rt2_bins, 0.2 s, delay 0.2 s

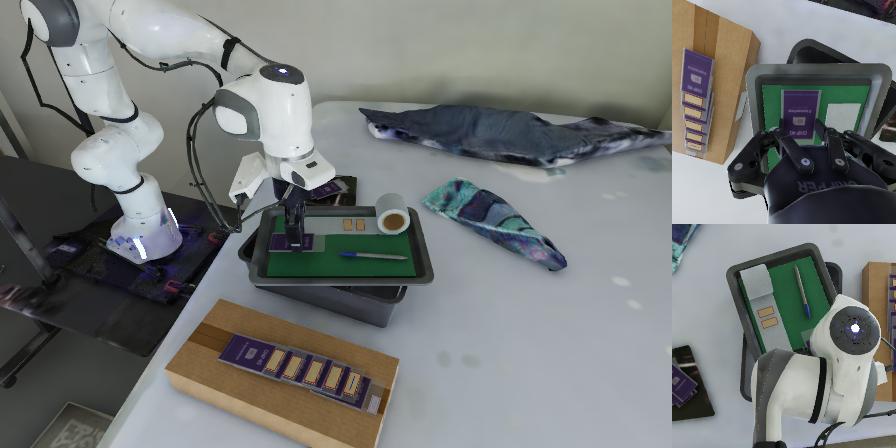R 533 -114 164, 2 -3 -100, -31 95 -3, 56. Camera 805 -671 714, -25 73 -64, 95 32 0

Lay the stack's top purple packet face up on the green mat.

0 128 128 125 128 127 127 138
